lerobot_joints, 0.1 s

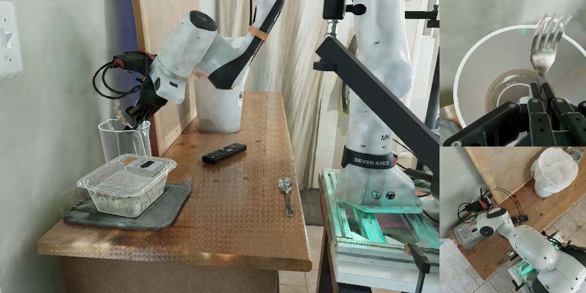R joints 3 9 5 -131 -75 166 -89, 618 109 111, 63 -14 -77, -22 -98 0, 6. Camera 215 1003 356, 17 -94 -29, -98 -18 0
{"j1.pos": 3.5, "j2.pos": 9.2, "j3.pos": 4.9, "j4.pos": -131.4, "j5.pos": -75.2, "j6.pos": 165.8, "j7.pos": -88.8, "grip.pos": 7}

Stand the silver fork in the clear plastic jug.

{"j1.pos": 3.3, "j2.pos": 9.1, "j3.pos": 4.8, "j4.pos": -131.3, "j5.pos": -74.7, "j6.pos": 165.9, "j7.pos": -89.5, "grip.pos": 25}
